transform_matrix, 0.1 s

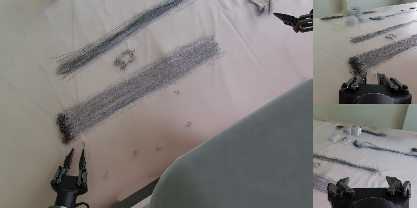R 299 -454 226, 76 29 -58, 37 -93 1, 89. L 273 170 29, 70 -52 -48, -60 -80 0, 27. Camera 116 17 1091, 15 -9 -98, -52 -85 0
right matrix: 0.537 0.366 0.760 0.299 0.222 -0.930 0.291 -0.454 0.814 0.012 -0.581 0.226; gripper: 0.089
left matrix: 0.389 -0.599 0.700 0.273 -0.289 -0.801 -0.525 0.170 0.875 0.002 -0.484 0.029; gripper: 0.027

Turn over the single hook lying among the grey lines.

left matrix: 0.380 -0.607 0.698 0.272 -0.291 -0.794 -0.533 0.168 0.878 -0.001 -0.479 0.026; gripper: 0.026
